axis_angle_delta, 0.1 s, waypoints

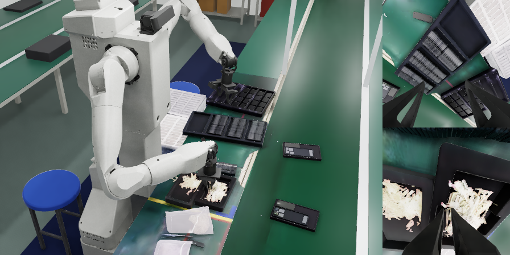R 407 -114 20, 1 2 -100, 98 19 1, 15. L 315 406 191, -6 -7 -100, -77 64 0, 84. Camera 815 -1444 1299, -29 77 -56, 94 35 0

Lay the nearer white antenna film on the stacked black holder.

right position: 0.0 0.0 -0.1; rotation: -0.09 0.99 -0.10 0.7; gripper: 0.5
left position: 0.0 0.0 0.0; rotation: 0.31 0.76 0.57 0.4; gripper: 8.4
